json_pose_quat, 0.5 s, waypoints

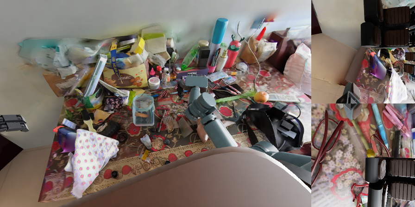R 563 -405 29, 2 5 -100, -52 86 3, 129, tips -78 -48 122, -117 -192 102, -93 -206 97, -14 -81 61, 5 -92 54. L 413 361 213, 25 9 -96, 64 -76 10, 114, tips -78 57 118, -104 184 107, -79 197 103, -12 82 60, 8 92 53. Base. Head -22 49. Camera 58 -22 627, 61 -23 -76, -35 -94 0
{"right": {"position": [0.563, -0.405, 0.029], "rotation": [0.018, -0.267, 0.963, 0.021], "gripper": 0.129, "thumb": [-0.078, -0.048, 0.122], "index": [-0.117, -0.192, 0.102], "middle": [-0.093, -0.206, 0.097], "ring": [-0.014, -0.081, 0.061], "little": [0.005, -0.092, 0.054]}, "left": {"position": [0.413, 0.361, 0.213], "rotation": [0.001, 0.928, 0.347, 0.134], "gripper": 0.114, "thumb": [-0.078, 0.057, 0.118], "index": [-0.104, 0.184, 0.107], "middle": [-0.079, 0.197, 0.103], "ring": [-0.012, 0.082, 0.060], "little": [0.008, 0.092, 0.053]}, "base": [0.000, 0.000, 0.000], "head": [-0.383, 0.854]}

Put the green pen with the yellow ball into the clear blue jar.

{"right": {"position": [0.564, -0.428, 0.031], "rotation": [0.018, -0.267, 0.963, 0.024], "gripper": 0.131, "thumb": [-0.077, -0.049, 0.122], "index": [-0.117, -0.191, 0.103], "middle": [-0.093, -0.206, 0.098], "little": [0.005, -0.092, 0.053]}, "left": {"rotation": [0.002, 0.928, 0.348, 0.134], "gripper": 0.116, "index": [-0.103, 0.183, 0.107], "ring": [-0.012, 0.082, 0.061]}, "head": [-0.381, 0.854]}
